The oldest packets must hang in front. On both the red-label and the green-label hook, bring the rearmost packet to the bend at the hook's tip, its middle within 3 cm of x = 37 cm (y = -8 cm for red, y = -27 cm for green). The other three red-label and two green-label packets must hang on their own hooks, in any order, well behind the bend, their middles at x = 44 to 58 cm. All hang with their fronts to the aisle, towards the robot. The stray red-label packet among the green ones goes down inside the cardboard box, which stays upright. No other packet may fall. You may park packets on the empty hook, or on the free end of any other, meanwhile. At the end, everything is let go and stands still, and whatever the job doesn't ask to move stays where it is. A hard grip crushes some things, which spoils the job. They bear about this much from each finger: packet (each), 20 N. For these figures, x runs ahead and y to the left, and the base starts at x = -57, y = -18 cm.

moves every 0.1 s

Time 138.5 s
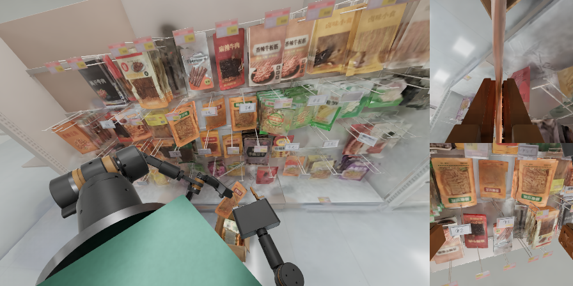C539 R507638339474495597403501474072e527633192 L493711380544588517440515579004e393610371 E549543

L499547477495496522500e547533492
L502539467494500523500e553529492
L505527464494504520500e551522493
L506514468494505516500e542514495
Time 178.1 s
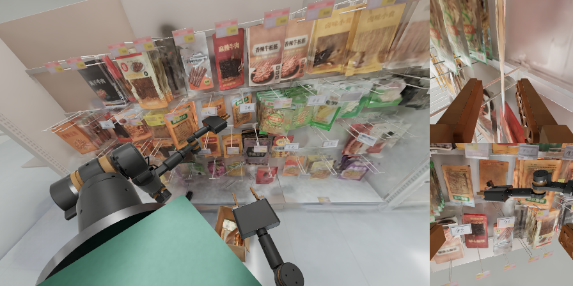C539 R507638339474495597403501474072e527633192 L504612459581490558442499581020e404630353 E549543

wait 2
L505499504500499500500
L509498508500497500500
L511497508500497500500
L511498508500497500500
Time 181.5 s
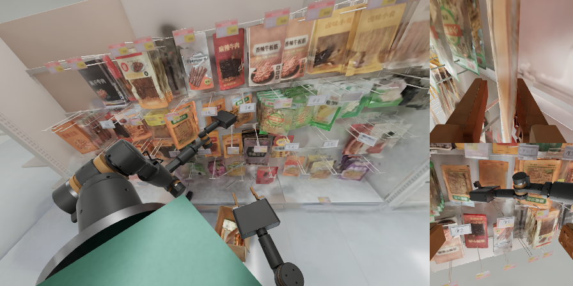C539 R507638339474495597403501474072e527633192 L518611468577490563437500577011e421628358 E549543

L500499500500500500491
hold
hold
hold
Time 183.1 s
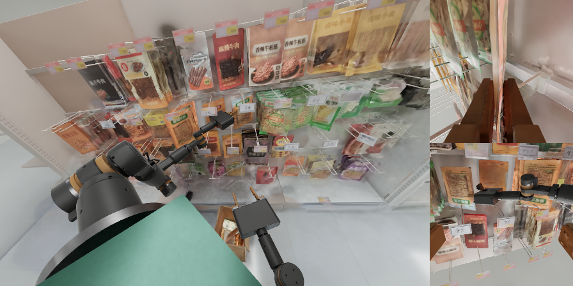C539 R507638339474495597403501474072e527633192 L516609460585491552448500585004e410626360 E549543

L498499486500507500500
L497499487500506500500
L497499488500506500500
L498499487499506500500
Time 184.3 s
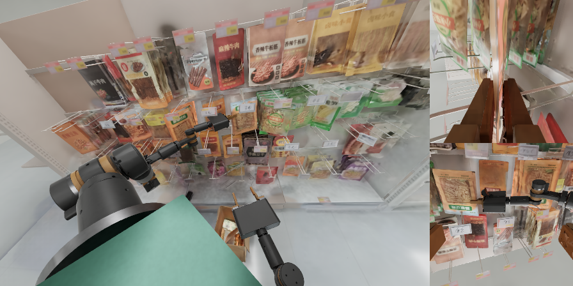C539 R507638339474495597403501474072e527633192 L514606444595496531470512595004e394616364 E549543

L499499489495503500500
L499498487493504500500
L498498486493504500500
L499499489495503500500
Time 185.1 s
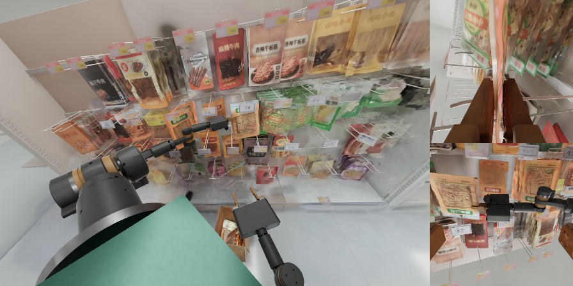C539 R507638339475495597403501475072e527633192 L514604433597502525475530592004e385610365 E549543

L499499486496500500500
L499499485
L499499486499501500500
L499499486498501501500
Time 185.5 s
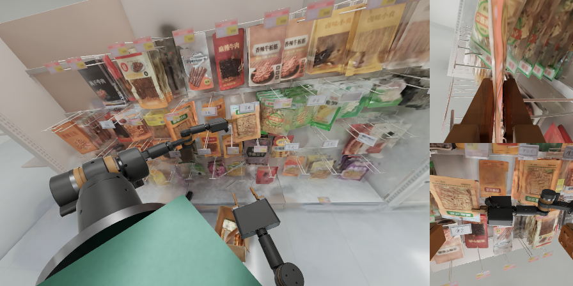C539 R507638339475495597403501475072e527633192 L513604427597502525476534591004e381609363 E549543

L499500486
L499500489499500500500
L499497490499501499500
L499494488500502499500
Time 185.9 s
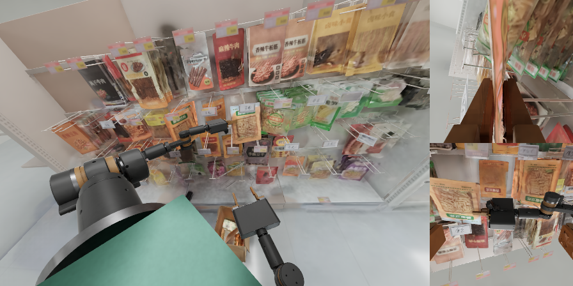C539 R507638339475495597403501475072e527633192 L513603422597503524477535591004e379608362 E549543

L500497493
L500498495500504499500
L499497493499506498500
L498498494500508497500
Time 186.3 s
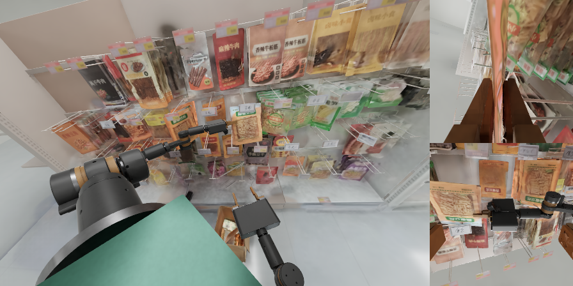C539 R507638339475495597403501475072e527633192 L512602419599501516484536592004e378609362 E549543

L498501494500509496500
L499504497500506497500
L500507500500503498500
L500507499500503499500
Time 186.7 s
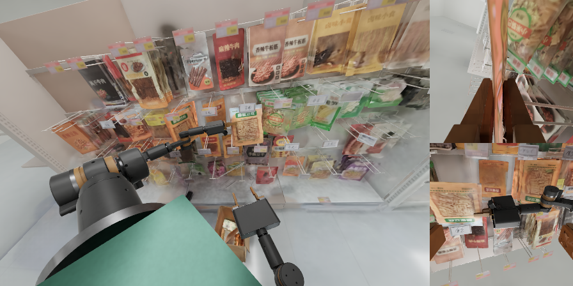C539 R507638339475495597403501475072e527633192 L512603418600497509493536593004e381610362 E549543

L500508499500503499500
L500509499
L500509499
L500507498
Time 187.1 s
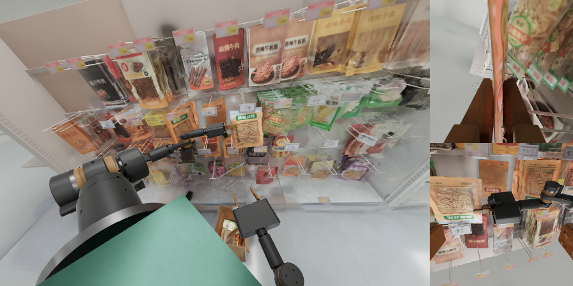C539 R507638339475495597403501475072e527633192 L512607417600496506495536593004e382612361 E549543

L500507498
L500506499
L500505499
L500505499
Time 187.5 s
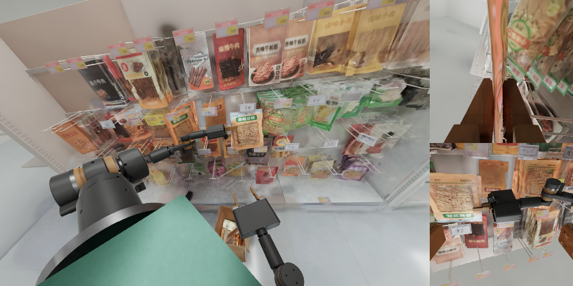C539 R507638339475495597403501475072e527633192 L512609417600496506496536593004e383614360 E549543

L500505499500501500500
L500504499
L500504499
L500503500
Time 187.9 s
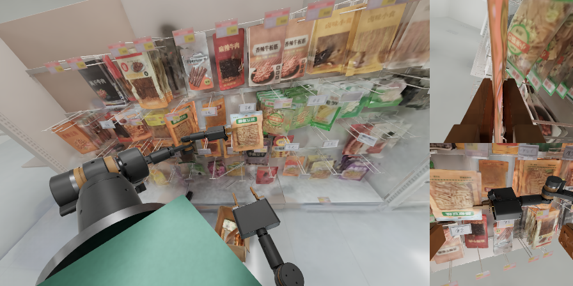C539 R507638339475495597403501475072e527633192 L512611416600496505496537593004e383614360 E549543

L500503500
L500503499
L500502499
L500502499
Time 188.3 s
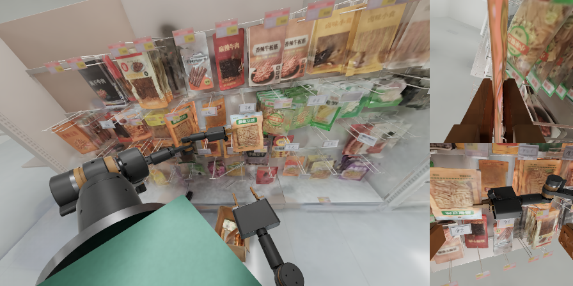C539 R507638339475495597403501475072e527633192 L512612416600496505496537593004e383615359 E549543

L500502499
L500503499500501499500
L500502500
L500502500
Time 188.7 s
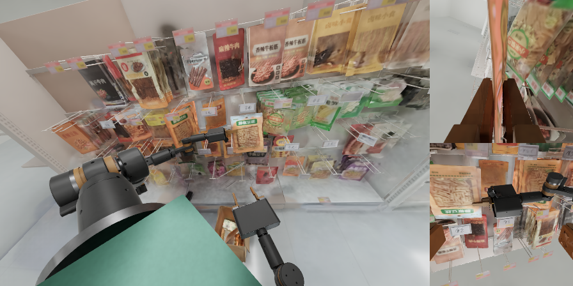C539 R507638339475495597403501475072e527633192 L512614416600496505497537593004e384616359 E549543

L500502499
L500502499
L500502500
L500502500
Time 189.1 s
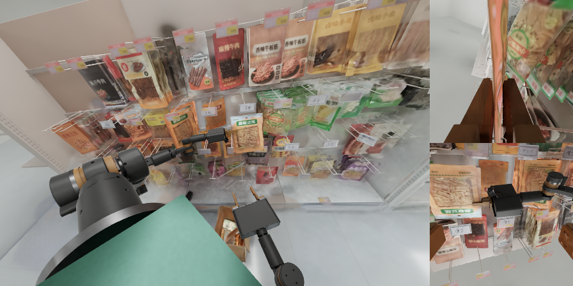C539 R507638339475495597403501475072e527633192 L512615416600495505497537593004e384616359 E549543

hold
hold
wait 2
L489503502e494498498
L462509507499500501500e480494490
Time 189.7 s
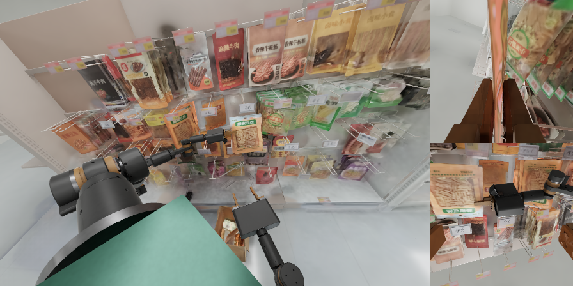C539 R507638339475495597403501475072e527633192 L508616416600495504498537593004e382616357 E549543

L431514511e466489481
L412510510e457482476
L412504505e458478476
L424494501501500500500e465478480
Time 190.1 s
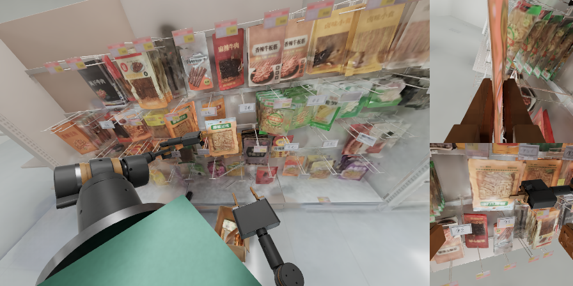C539 R506638339474495597403501474072e527633192 L473617419600495504498537593004e367609349 E549543

L454495499e479485489
L482499500e491493495
L497500500
hold
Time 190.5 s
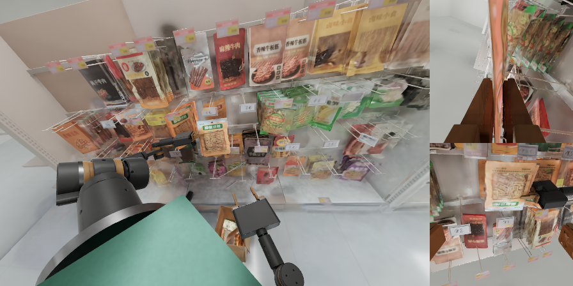C539 R509642338474495596403501474072e530636191 L467620418600495504498537593004e364609345 E549543

hold
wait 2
L500492500500496502500
L499484499500492503500
L498481496501491503500
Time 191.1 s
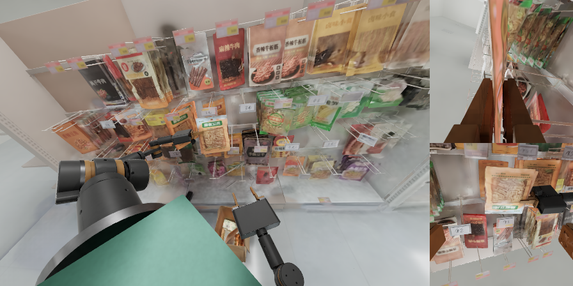C539 R507638339474495597403501474072e527633192 L465611419599498512490536593004e359604343 E549543

L498481497501491504500
L499487498500495502500
L499492499
L500494501
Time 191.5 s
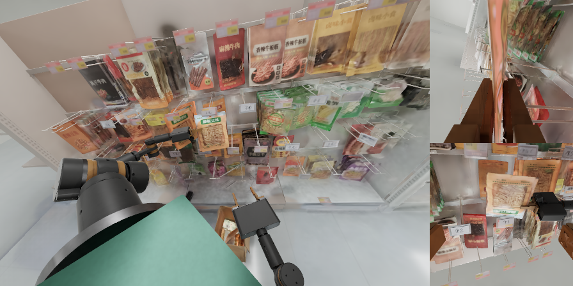C539 R509642338474495596403501474072e530636191 L467610417598500518483535592004e358607336 E549543

L501493501
L500491504
L500489506
L501491508
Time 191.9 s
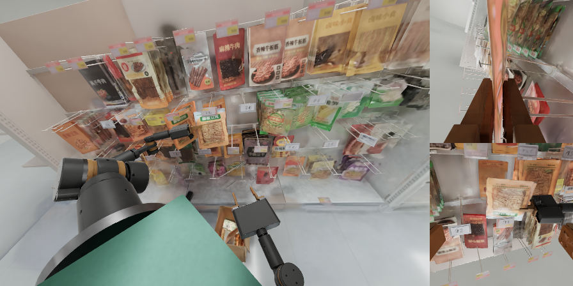C539 R509642338474495596403501474072e530636191 L467606419598500519483536592004e358605338 E549543

L501494509
L501497508
L501500506
L500500504
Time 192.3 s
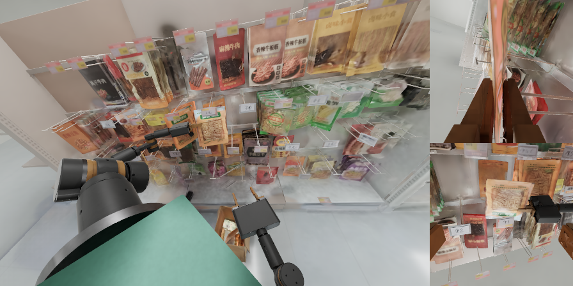C539 R509642338474495596403501474072e530636191 L467605422598500518483535592004e358604341 E549543

L500502501
L500504500
L499504501
L499503501
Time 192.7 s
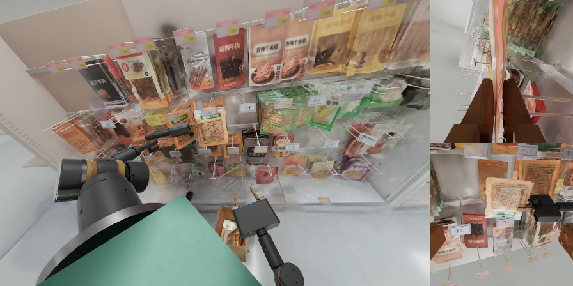C539 R509642338474495596403501474072e530636191 L467606423598500518483535592004e359604341 E549543

hold
L500502500
L500503500
L500503500
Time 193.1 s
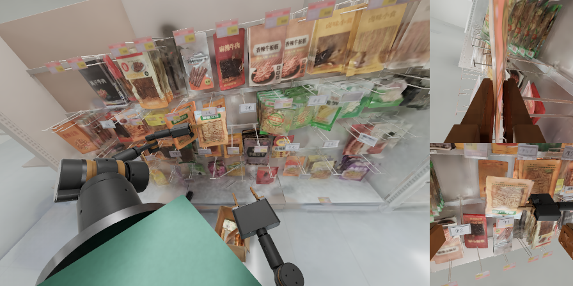C539 R509642338474495596403501474072e530636191 L467607423598500518483535592004e359605341 E549543

L500502499
L500502499
L500502500
L500501501
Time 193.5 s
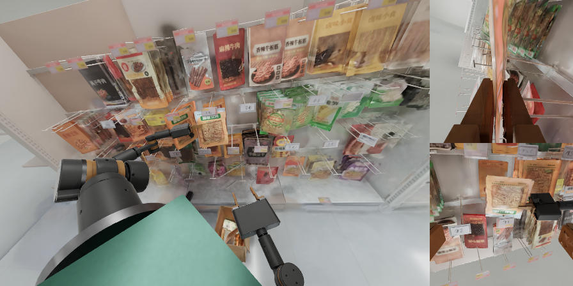C539 R509642338474495596403501474072e530636191 L467607423598500519483535592004e359605341 E549543

L501501502
L501501502
L501500502
L501500502
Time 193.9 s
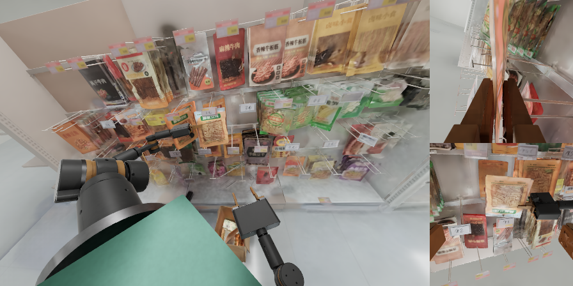C539 R509642338474495596403501474072e530636191 L467608424598500519482536592004e360605342 E549543

L501501502
L501501502
hold
hold
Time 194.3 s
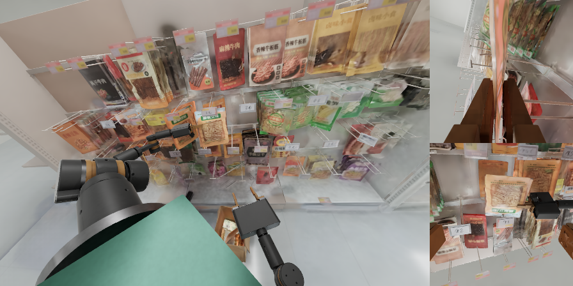C539 R509642338474495596403501474072e530636191 L467608424598500519482536592004e360605342 E549543

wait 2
L500501502
L501502504
L502501509500497502500
L502499512500493504500
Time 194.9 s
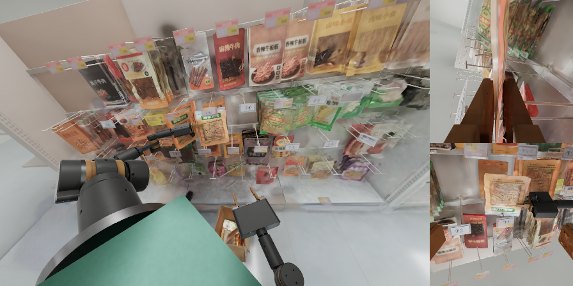C539 R509642338474495596403501474072e530636191 L467609427597502522479535591004e360605343 E549543

L502500512501492504500
L502501512502492503500
L502501513505492502500
L503502512508492502500
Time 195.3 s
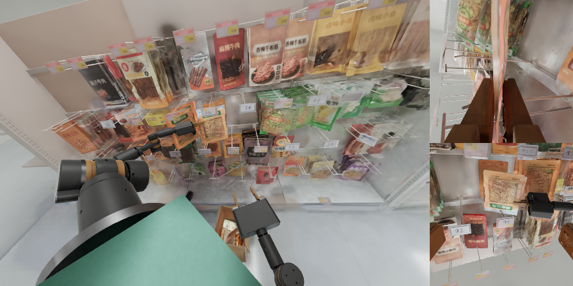C539 R509642338474495596403501474072e530636191 L468609433594505535465528589004e360606342 E549543

L502501507505495501500
L502501507505496500500
L502503512508493501500
L502502508505495501500
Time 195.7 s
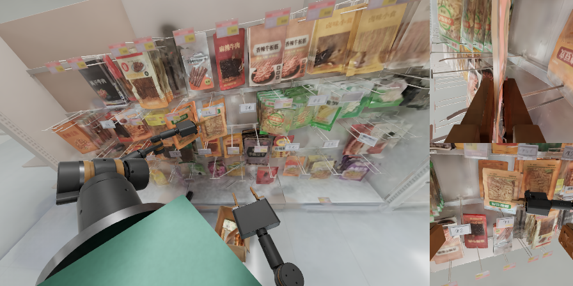C539 R509642338474495596403501474072e530636191 L469610437590503543457519588004e363611340 E549543

L502500507504496500500
L502502510506494500500
L503502512507492500500
L504502513508491501500
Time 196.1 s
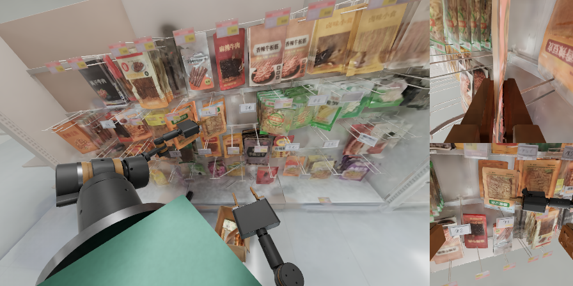C539 R509642338474495596403501474072e530636191 L470611442585499552448510585004e368618338 E549543

L503502507505494500500
L503501507504496499500
L502502512506496500500
L502502510505497500500
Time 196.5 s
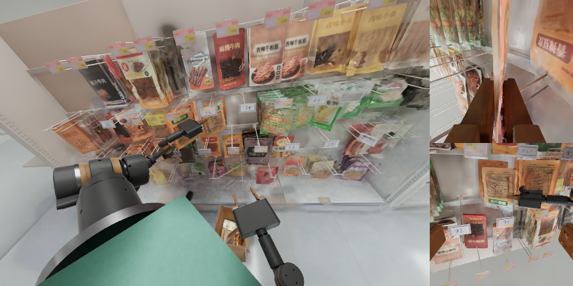C539 R509642338474495596403501474072e530636191 L471612446581495558442503581004e374625337 E549543

L502500506505493499500
L501500504506489499500
L502501504503494499500
L504501505
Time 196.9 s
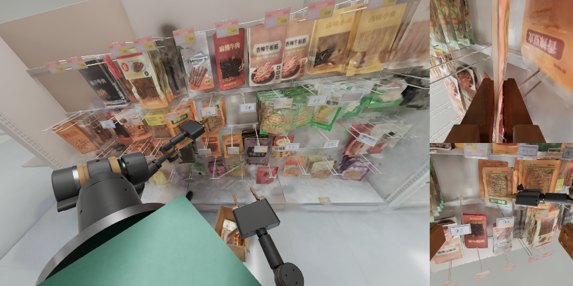C539 R509642338474495596403501474072e530636191 L472613448575491565434499575004e381631333 E549543

L502501504500500500516
L501500501500500500516
L500500500500500500509
hold
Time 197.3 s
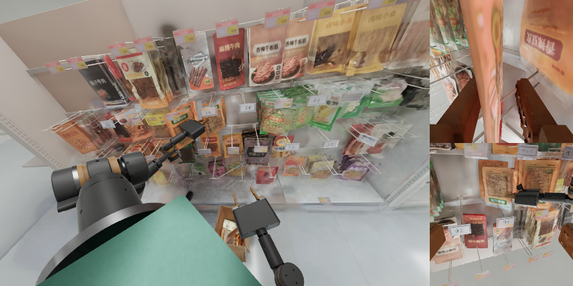C539 R509642338474495596403501474072e530636191 L472613449575491565434499575020e381631334 E549543

hold
hold
L496500496
L491501492
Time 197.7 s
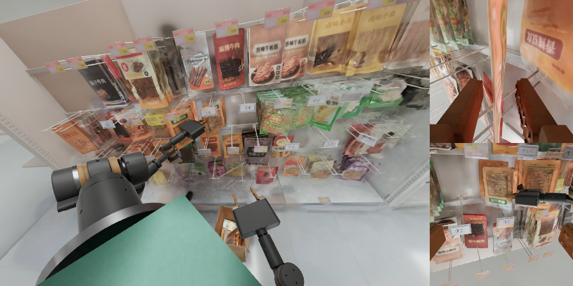C539 R507638339475495597403501475072e527633192 L469609449575491565435499576020e379627334 E549543

L489502491
L489502492
L489502491
L490502491
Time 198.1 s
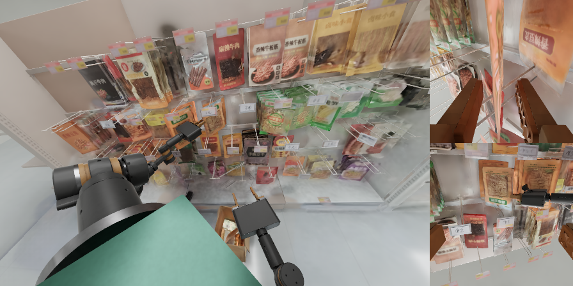C539 R507638339474495597403501474072e527633192 L465609445575491565435499576020e376627330 E549543

L490502492
L492502494
L482490485
L472478476
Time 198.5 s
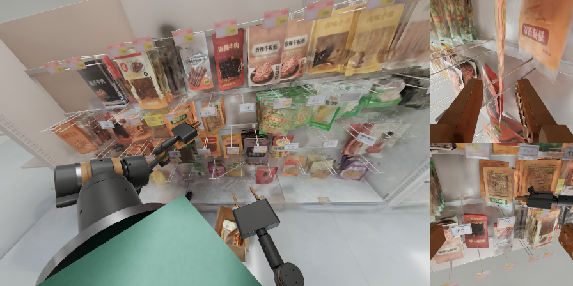C539 R507638339474495597403501474072e527633192 L460608441575490565435500576020e372626325 E549543

L483487484
L495499496
hold
hold
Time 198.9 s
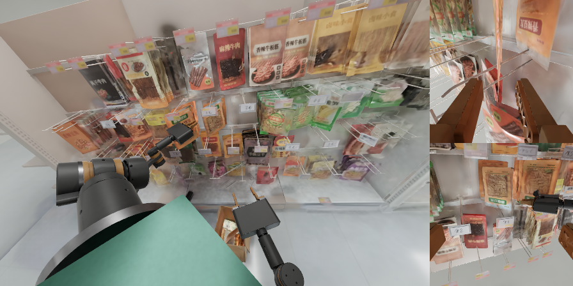C539 R509642338474495596403501474072e530636191 L457608436575491565434499575020e369627319 E549543

hold
L496504496499501500500e497498496
L486513485498504501500e489494485
L472522472498506501500e481488473
L458525462498507501500e475481462
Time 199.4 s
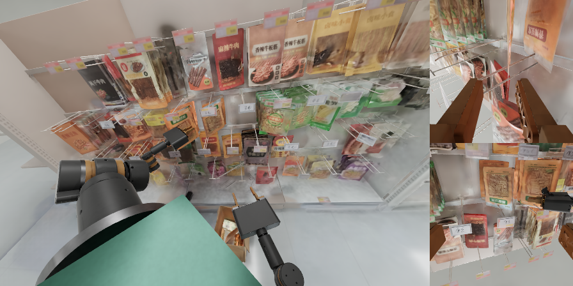C539 R507638339475495597403501475072e527633192 L447610428580492559441500581020e362619313 E549543

L449519456498507501500e473475458
L444510455499506500500e474470458
L448501459501504500500e478470463
L458495466502503500500e483473470
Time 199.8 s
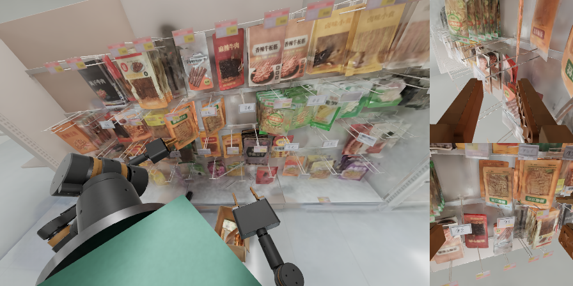C539 R506638339474495597403501474072e527633192 L426612410585491551448500586020e352609298 E549543

L473496480e490482482
L488499492e496493492
L498500498
hold
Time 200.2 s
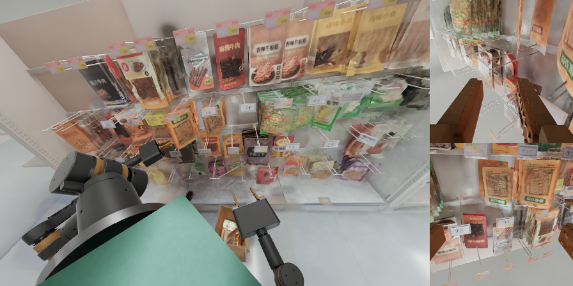C539 R509642338474495596403501474072e530636191 L423615405585491551449500586020e352609293 E549543

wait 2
L496502505e500501506
L488505518e500503518
L479506533e500504533
L473503542e501503542
